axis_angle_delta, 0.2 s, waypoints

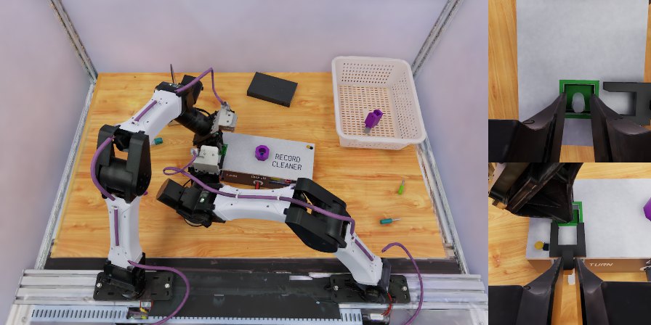R 300 110 119, 95 -14 -27, -15 -99 0, 12. L 386 95 100, -11 -70 -70, -99 15 0, 25. Camera -171 17 974, 50 1 -87, 1 -100 0

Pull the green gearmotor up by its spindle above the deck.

right rotation: 0.22 0.96 0.15 0.1; gripper: 0.0
left position: 0.0 -0.2 0.1; rotation: 0.72 0.02 0.69 0.8; gripper: 2.6
